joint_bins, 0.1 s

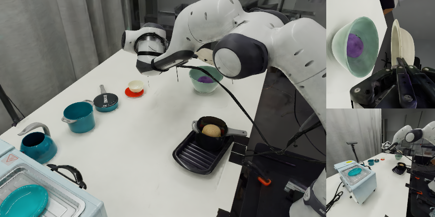R joints -16 54 -9 -64 -55 87 -149, 540 -469 199, -61 -70 -37, -24 -29 93, 1. Camera 257 481 682, 33 -71 -62, -91 -42 0

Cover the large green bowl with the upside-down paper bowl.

128 132 128 131 127 127 128 4
